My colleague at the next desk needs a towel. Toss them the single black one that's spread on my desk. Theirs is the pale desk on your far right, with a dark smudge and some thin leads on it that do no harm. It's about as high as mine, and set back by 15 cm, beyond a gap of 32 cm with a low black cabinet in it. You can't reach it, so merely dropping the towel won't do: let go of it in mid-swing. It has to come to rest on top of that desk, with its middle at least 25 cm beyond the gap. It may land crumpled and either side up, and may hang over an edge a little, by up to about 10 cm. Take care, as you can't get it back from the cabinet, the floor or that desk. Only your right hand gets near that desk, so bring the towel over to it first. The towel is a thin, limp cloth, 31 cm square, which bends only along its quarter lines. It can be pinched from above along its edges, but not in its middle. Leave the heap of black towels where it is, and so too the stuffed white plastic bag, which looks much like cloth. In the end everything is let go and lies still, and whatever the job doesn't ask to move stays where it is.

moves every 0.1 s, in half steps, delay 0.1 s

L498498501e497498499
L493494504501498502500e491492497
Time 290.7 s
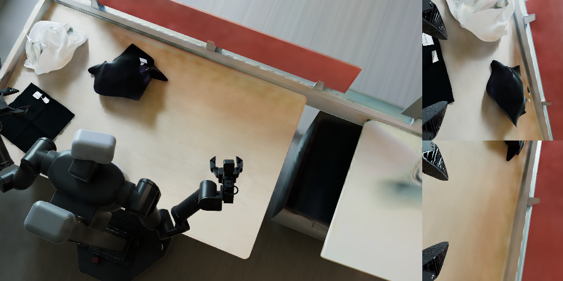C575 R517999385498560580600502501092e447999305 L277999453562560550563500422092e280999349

L483488512503494503500e481484494
L477482518503492503500e472476490
L471476522504490505500e463466491
L468472525502490506500e457456491
L468470530502490506500e451448491
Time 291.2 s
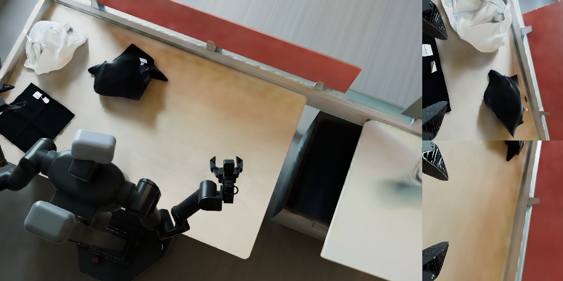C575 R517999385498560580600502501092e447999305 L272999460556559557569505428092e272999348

L468468536501488508500e448440494
L472474537499486509500e446432497
L482476540497486509500e448426502
L490486539492488509500e449420511
L498496539490488509500e452416520
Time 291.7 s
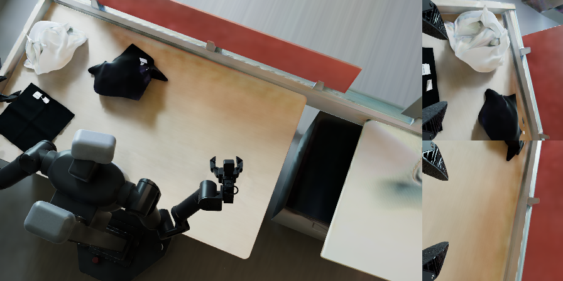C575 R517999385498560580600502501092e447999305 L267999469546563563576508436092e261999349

L506510536487488511500e458416526
L516526528482488510500e464416537
L526540521479488513500e471418545
L532560506475490514500e478424554
L540572493472494516500e485430562
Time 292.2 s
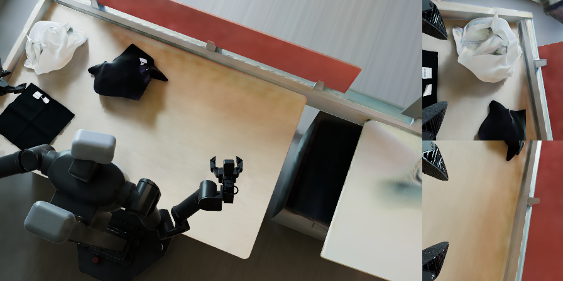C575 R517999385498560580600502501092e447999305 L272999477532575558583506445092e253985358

L541586478468494517500e493438568
L544592462466494520500e499448572
L544598441465496520500e505460572
L545598426463500521500e511470570
L541594415463504521500e515480571
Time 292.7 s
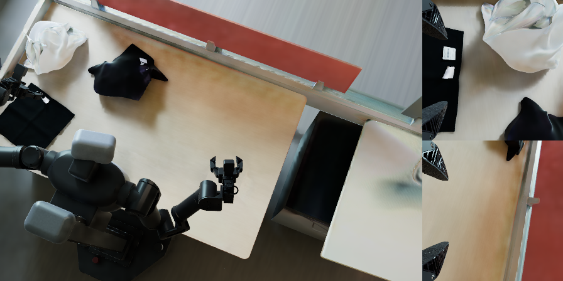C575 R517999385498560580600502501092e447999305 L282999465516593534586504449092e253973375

L538588405465506520500e518488566
L532578399465506520500e520496561
L529568398466508520500e521504556
L526556405470508518500e521508550
L519544410473508515500e518510541
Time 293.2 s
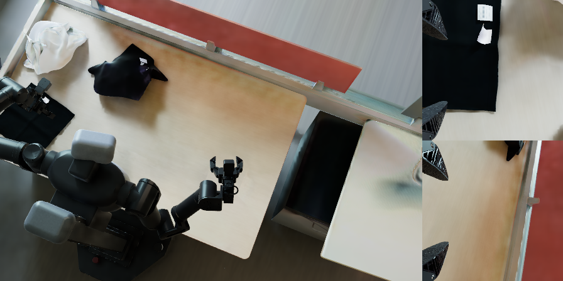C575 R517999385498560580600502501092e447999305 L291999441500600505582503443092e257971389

L514534422478508511500e516510530
L513526437482508510500e513510525
L511518452485506507500e511510520
L506510473492504503500e506506511
L498504488e501502502
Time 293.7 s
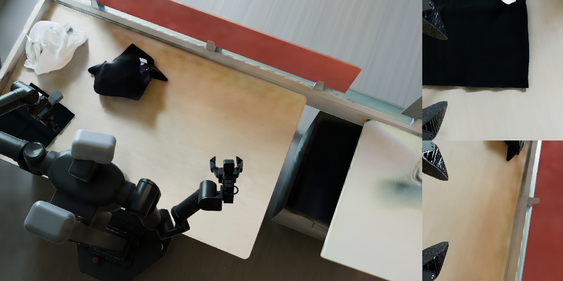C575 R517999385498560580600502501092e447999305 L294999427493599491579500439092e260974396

L498500494
hold
hold
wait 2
L501512496500500500460
L506522492500500500460
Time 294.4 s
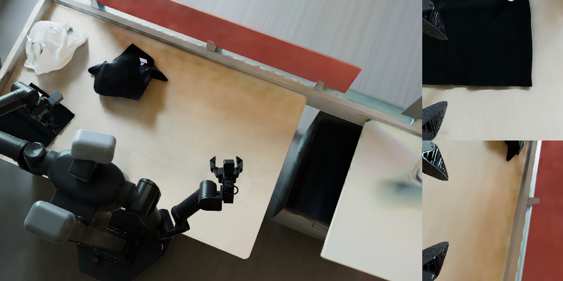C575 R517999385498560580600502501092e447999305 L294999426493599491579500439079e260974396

L506528487498500501460
L506530487498500501476
L504530488500500500491
L504528488
L504526488
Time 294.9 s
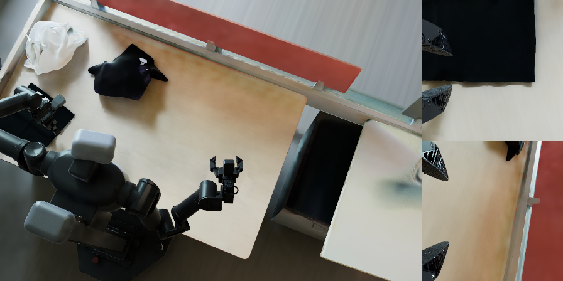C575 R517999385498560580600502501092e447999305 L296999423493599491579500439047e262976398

L505524490
L501516496
L499516498
L498518501
L497514499
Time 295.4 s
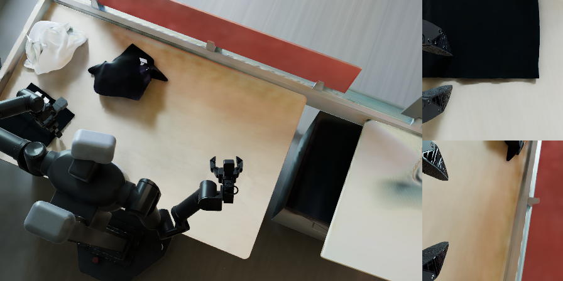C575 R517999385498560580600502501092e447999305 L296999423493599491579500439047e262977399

L497514499
L499516498
L499514498501500502460
L497512499501500502460
L500500500500500500460
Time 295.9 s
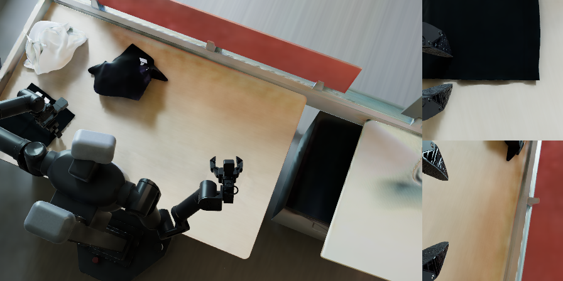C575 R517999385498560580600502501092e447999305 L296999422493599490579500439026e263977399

L500500500500500500474
L494500502501500502490
L495498504501500502492
L499500503500500500492
L499500503500500500492
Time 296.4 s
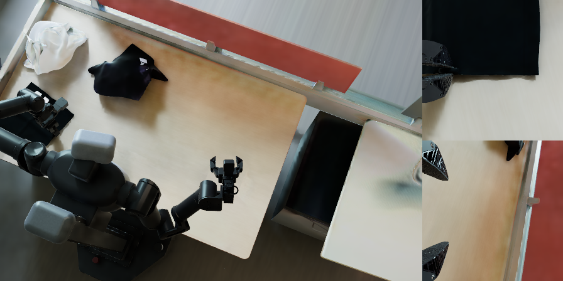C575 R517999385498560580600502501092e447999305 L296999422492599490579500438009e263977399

hold
L509494501
L519488500
L529484499
L531484498
L529484499
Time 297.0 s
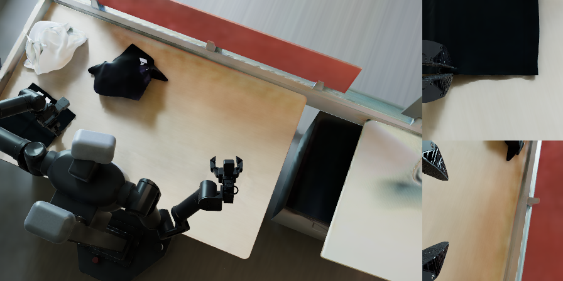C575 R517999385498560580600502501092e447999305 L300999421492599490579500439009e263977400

L529484499
L523486501
L513492500
L504498501
hold
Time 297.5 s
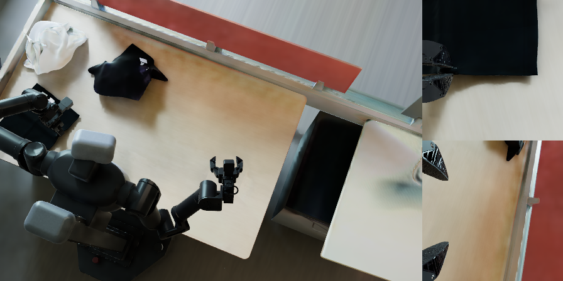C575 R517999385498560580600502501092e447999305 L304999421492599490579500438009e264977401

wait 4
L518500503501500497492e504502505
L562504503499498490492e515508520
L619508496496496480492e533516542
L664508492494492477492e552520561
L692502487490490476492e571520574
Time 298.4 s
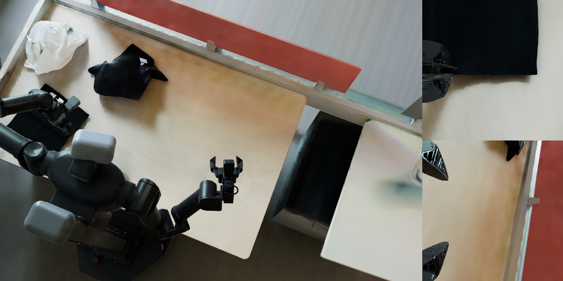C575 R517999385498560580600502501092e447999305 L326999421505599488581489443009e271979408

L700496480489490478492e590516582
L692492476489488485492e603508582
L670492471489486493492e614498576
L643496474492484503492e621488567
L609502479496484512492e624480556
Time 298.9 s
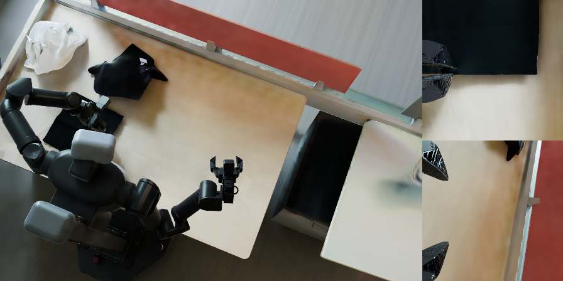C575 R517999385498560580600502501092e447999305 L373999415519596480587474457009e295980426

L577510485499484517492e619474543
L549514496504486520492e607472530
L527514504507488521492e590474519
L511512509508490516492e569478511
L503508508506494511492e542484505
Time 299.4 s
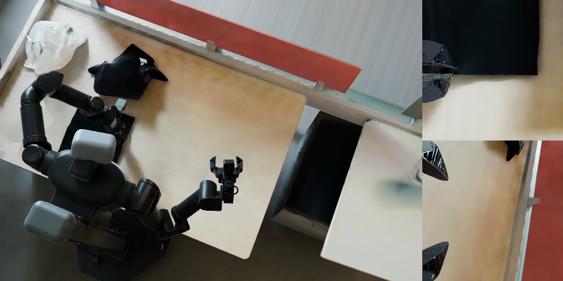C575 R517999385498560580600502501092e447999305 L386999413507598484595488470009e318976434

L497504503502498506492e518494503
L496502501
L497502503
hold
hold
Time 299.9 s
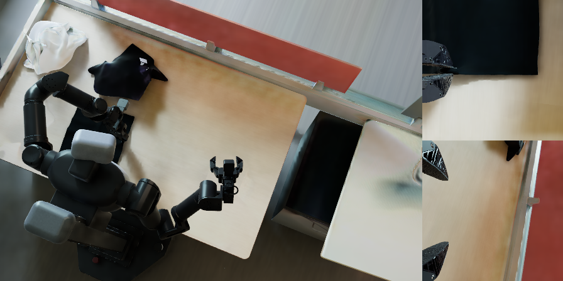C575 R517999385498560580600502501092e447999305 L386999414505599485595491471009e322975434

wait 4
L500506500
L500512500
L499516498
L499514498e482530496
L499508498500500500534e482526496
L504502499499498498534
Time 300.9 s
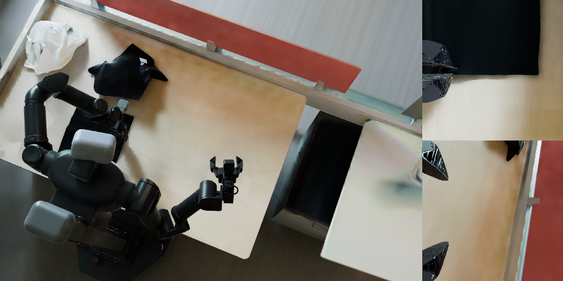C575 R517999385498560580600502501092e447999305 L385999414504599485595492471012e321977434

L506498500499500498528
L504498501499500498511
L504498501
hold
hold
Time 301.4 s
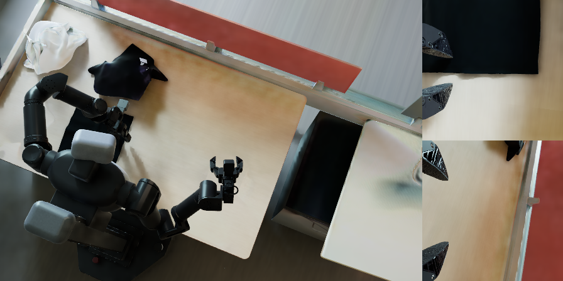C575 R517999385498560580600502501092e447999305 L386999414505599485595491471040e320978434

hold
L500488500500500500540
L500476500500500500540
L501468502500500500540
L501470502502500499524e473502496
L500482500500500500512e478510497
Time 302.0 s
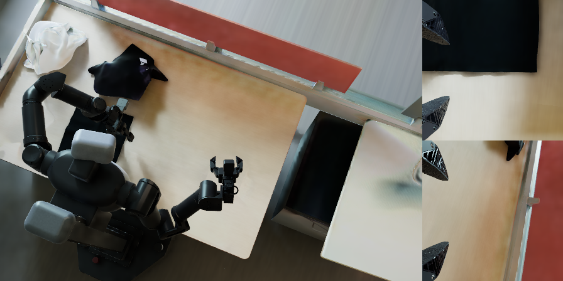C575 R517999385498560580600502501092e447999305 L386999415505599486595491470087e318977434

L503494495497500499505
hold
hold
hold
L482500516504500505500e496494499
L435492557511502513500e478476499
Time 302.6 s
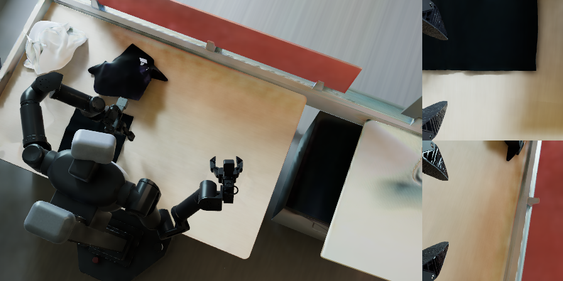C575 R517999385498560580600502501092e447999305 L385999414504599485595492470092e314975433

L369480608517504526500e452452495
L306460653523502539500e429434488
L261434668526498548500e412424476
L229406655525494551500e399424462
L217390625521492552500e392432447
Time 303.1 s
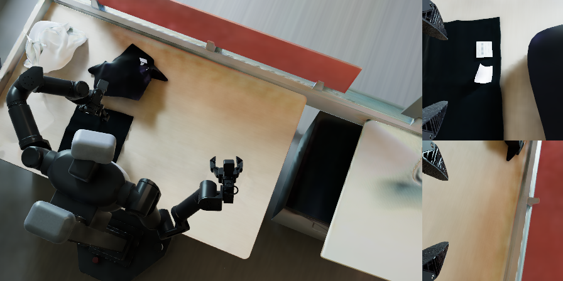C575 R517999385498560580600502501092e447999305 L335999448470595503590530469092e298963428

L220386584514492550500e393450437
L244394542508492544500e402468433
L281412512501492535500e415486433
L329432491499492528500e432500442
L379456485498494520500e451508455
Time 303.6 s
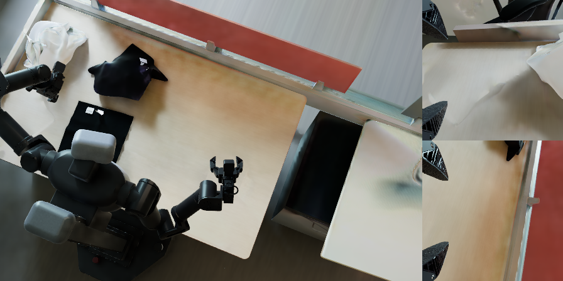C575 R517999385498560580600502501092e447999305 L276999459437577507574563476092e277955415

L430478487497498511500e472508473
L473492494e488504489
L493498498
hold
hold
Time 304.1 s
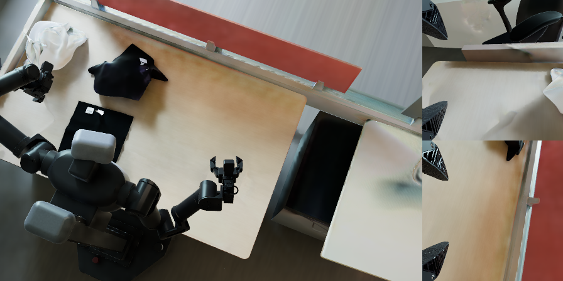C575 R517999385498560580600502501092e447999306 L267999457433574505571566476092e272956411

hold
R497500505e501500502
R489500516499494498500e502500506
R476500535501488497500e504502513
R462500557501482497500e504502520
R449502574501476496500e507502527
R436498586501470491500e509502533
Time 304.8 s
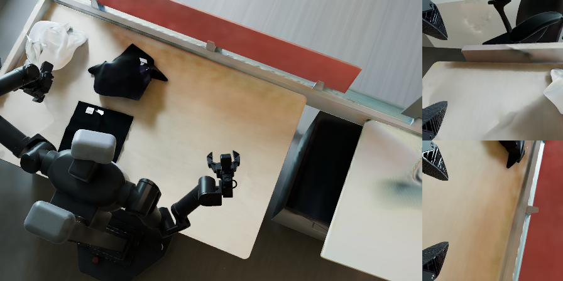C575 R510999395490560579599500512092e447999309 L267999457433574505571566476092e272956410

R422496595501464491500e508502537
R406494603501460489500e509500541
R390492606502456487500e508500544
R373490607503452484500e507498546
R361490603503448482500e508496550
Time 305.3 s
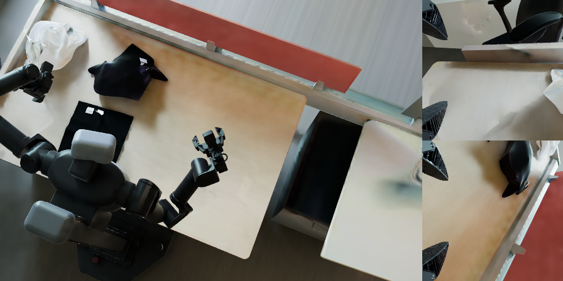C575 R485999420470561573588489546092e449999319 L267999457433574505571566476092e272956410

R348490595503444478500e509494552
R339492585504442475500e507492553
R330494571504440473500e505492553
R327498555503440470500e505490553
R323504539504438467500e504488551
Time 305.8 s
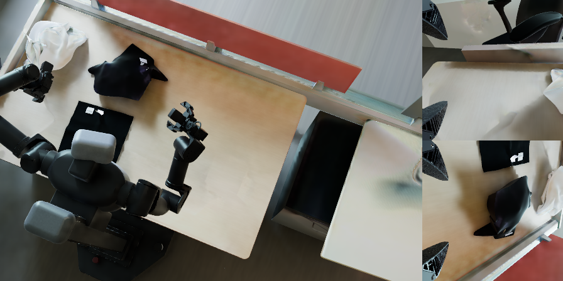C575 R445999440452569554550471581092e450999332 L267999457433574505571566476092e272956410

R325512520505436465500e504486549
R332522503505436463500e505486547
R342530487506438462500e504484545
R356540472506438460500e503484541
R373550460505440458500e503484541
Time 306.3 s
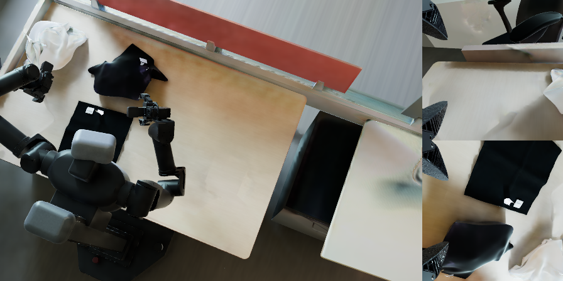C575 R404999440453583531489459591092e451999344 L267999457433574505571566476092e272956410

R391556450505442458500e504482539
R407564442505444458500e505482534
R429568439503446459500e504482532
R448572437504448461500e505484528
R465570440505452463500e506484525
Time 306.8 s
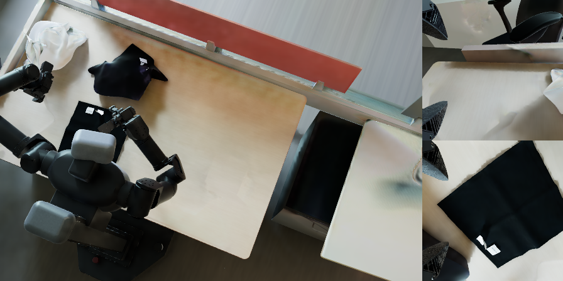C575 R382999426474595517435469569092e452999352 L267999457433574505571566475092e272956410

R481570441503456463500e506486523
R493566446503460465500e505486522
R503560451502464468500e506488517
R511554456501468472500e507488515
R515546468503474476500e506490513
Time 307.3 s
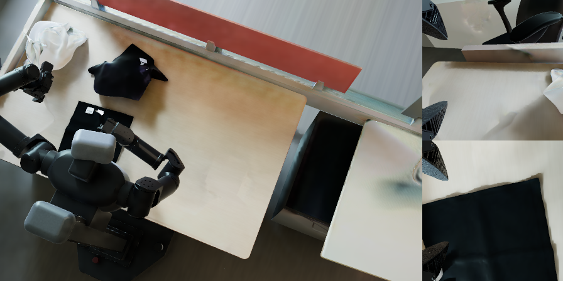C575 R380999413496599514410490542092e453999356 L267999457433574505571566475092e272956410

R515536474502480480500e505492509
R513526481500486487500e504494505
R510516491499492492500e503496503
R508508497e503498501
hold
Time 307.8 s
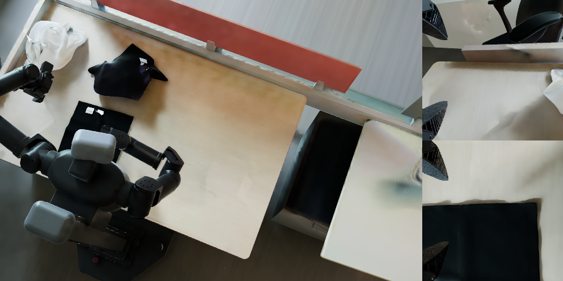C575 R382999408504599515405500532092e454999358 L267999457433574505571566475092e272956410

hold
hold
hold
R501512497500498500460
R501524496500498500460
R503530495500500500460
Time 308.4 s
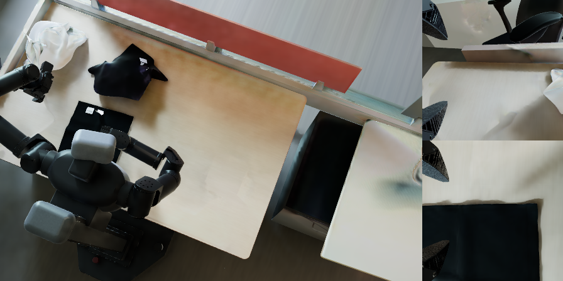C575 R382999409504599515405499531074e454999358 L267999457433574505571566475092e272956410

R502532493500502500472e509490510
R501532491500500500488e511486513
R504530494
R503528495
R501524497
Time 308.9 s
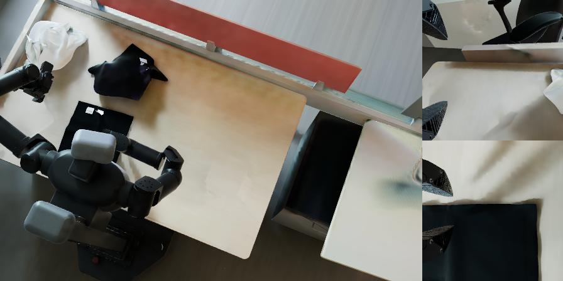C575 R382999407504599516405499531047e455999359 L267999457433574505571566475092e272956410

R501524496
R499516498e501492510
R497512499e502490514
R500510500
R501510497500500500460
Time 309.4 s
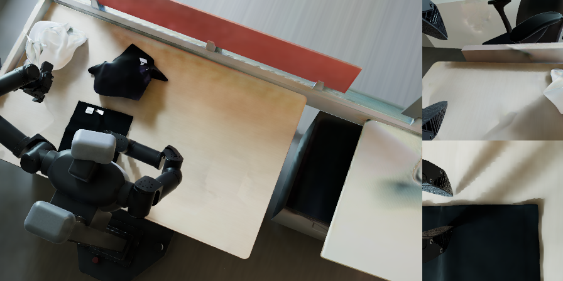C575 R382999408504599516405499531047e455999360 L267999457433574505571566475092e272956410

R501508496498502501460
R504508494497502499461
R508508491497502499476
R505510490497502499488
R506508492497500499492
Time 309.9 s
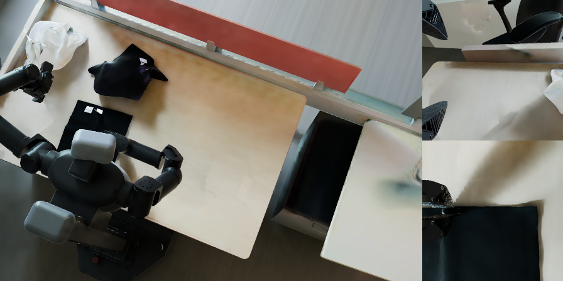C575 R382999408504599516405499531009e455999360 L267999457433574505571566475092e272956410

R504506492497500499492
R504506492497500499492
R506494492
R508484491
R507474496
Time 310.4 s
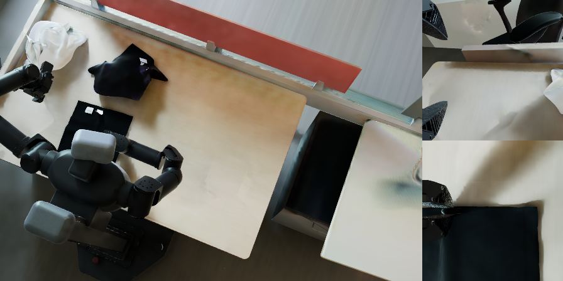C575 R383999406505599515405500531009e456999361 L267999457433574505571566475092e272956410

R505466503e517482513
R503466503e516478518
R504478505
R501490502
hold
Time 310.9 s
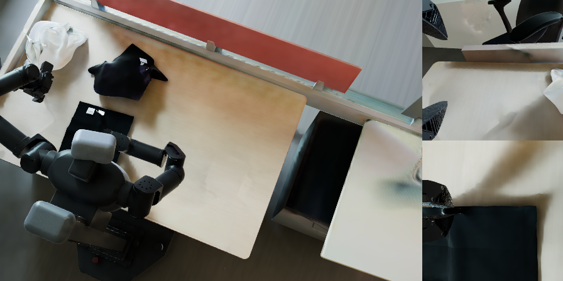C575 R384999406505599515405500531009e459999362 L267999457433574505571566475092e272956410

hold
hold
R504498501e506500498
R518496503497502505492e519500487
R535494505497502509492e536500475
R558488508497504511492e553500462
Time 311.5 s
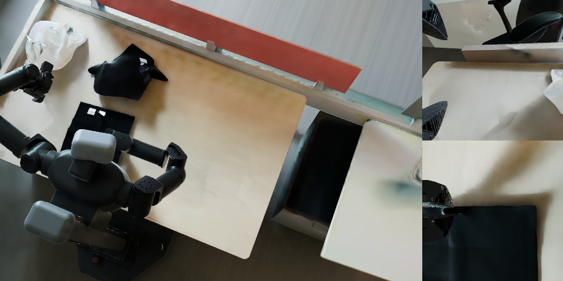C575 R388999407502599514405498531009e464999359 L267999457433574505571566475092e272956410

R577484508498506513492e565496449
R598476510499506515492e577490434
R620466507502506514492e586482421
R638454503506504513492e590470409
R650442495509500510492e590456403
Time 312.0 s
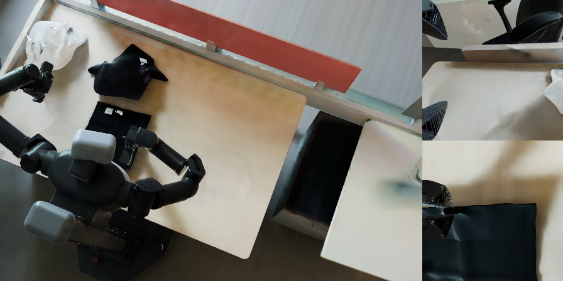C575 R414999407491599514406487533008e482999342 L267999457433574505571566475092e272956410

R661430485514498504492e586442396
R663418471514494498492e579428394
R659406454513488489492e569412395
R650398444514482485492e560398400
R631396431510476480492e545390407
